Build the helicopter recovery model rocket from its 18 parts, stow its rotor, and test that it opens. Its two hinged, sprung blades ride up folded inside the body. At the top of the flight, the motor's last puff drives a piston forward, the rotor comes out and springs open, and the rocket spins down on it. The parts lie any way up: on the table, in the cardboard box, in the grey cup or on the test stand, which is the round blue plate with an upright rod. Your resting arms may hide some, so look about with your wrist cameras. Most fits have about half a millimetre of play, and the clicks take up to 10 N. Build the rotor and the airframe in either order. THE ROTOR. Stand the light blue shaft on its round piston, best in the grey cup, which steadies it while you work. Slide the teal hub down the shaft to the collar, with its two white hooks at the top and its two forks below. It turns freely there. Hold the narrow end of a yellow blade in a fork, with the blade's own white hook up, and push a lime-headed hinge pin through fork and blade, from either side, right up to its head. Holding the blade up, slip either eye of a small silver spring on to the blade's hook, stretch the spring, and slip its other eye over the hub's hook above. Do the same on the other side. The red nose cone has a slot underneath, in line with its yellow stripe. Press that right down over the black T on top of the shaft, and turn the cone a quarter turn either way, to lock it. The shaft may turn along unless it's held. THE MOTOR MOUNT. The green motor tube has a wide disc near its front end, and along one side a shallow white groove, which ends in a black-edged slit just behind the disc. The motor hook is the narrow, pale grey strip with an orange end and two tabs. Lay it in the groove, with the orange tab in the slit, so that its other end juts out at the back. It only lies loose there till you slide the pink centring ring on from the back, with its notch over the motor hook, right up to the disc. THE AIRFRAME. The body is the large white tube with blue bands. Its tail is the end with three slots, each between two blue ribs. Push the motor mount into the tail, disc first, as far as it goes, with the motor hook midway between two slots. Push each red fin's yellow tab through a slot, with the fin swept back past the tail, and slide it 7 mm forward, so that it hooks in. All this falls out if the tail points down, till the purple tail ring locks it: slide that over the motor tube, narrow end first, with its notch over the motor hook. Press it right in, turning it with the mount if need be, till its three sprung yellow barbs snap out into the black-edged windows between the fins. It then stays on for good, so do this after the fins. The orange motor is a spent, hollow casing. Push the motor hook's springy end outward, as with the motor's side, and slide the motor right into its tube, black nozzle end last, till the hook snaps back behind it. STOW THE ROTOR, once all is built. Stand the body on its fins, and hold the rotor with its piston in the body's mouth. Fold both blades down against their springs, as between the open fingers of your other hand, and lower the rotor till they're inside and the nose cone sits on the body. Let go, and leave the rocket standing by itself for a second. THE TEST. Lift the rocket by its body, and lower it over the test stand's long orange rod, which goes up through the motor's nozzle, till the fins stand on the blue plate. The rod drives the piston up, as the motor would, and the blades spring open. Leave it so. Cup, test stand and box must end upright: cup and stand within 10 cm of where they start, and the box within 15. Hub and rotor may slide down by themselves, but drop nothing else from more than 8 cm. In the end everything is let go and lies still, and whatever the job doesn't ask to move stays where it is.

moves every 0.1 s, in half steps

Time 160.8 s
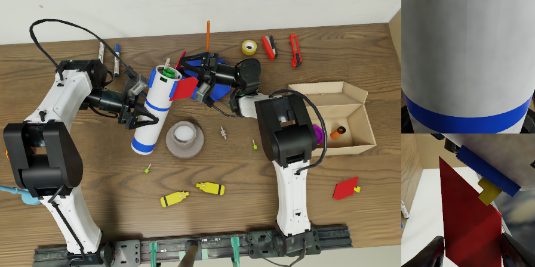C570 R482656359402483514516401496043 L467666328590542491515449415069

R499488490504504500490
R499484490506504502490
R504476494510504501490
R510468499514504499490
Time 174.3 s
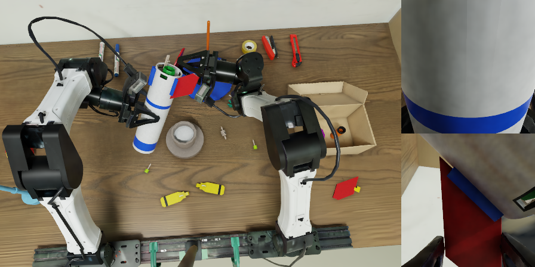C570 R482649356402486511511403479043 L468663328591541491515449415069

R488488503502494502490 L488540495487498511490
R478498497498490504490 L488542495487498511490
R477506489494492504490 L490534497490498507490
R473518481490496503490 L494528500492498504490
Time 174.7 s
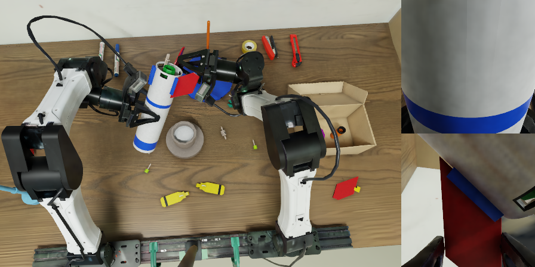C570 R482648356402485510512403479043 L468663329591540492515450415069

R469528474490492499490 L496522502494498502490
R466536468492488498490 L498516506496498498490
R473518471498484496490 L504506508500498494490
R481504473502478492490 L505496510505498490490
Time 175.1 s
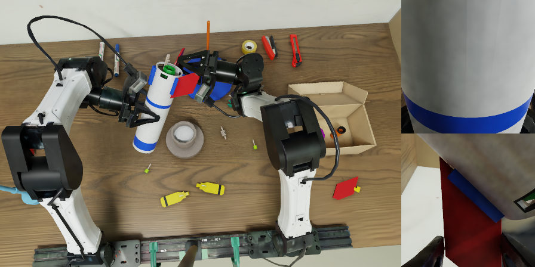C570 R482649356402485511512403481043 L468663329591541492515449415069

R472504464502476492490 L505496510505498490490
R462504456504474492490 L505496510505498490490
R460530458496480496490 L505496510505498490490
R460558458486484497490 L503498510505498490490
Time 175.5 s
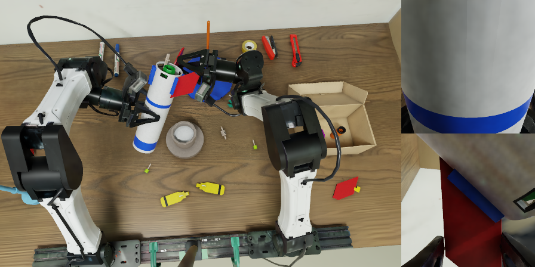C570 R482648356402486511511402481043 L468663329591541492515449415069

R460558458486484497490 L503498510505498490490
R460566458484484497490 L503498510502498492490
R458570458484482497490 L503498510503498490490
R456556456490478495490 L505496510503498490490
